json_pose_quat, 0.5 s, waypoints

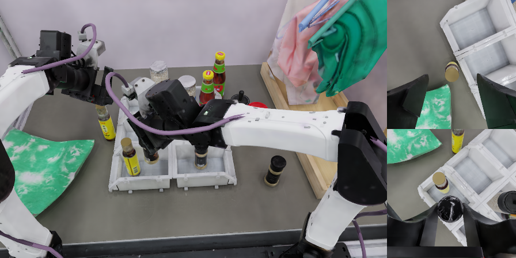R 263 77 198, 55 61 -58, 74 -67 0, 41. L 430 226 189, 64 -30 -71, -42 -91 0, 81. Camera -197 -7 765, 64 -4 -76, -6 -100 0
{"right": {"position": [0.263, 0.077, 0.198], "rotation": [0.187, -0.811, -0.362, -0.420], "gripper": 0.041}, "left": {"position": [0.430, 0.226, 0.189], "rotation": [0.083, 0.902, -0.199, 0.375], "gripper": 0.081}}

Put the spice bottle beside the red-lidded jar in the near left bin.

{"right": {"position": [0.264, 0.079, 0.159], "gripper": 0.000}, "left": {"position": [0.430, 0.226, 0.168], "gripper": 0.059}}
